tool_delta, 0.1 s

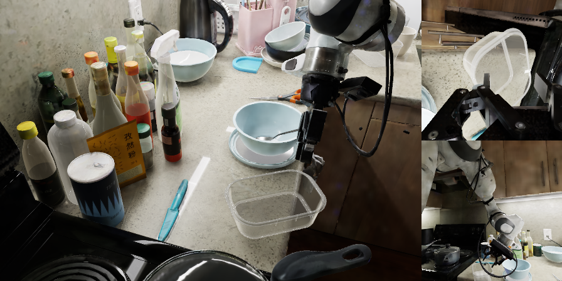R 187 477 560, -21 80 -56, -10 -59 -80, 62. Camera 593, 0 61 79, 100 0 0

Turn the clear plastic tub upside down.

R532508496483482512506
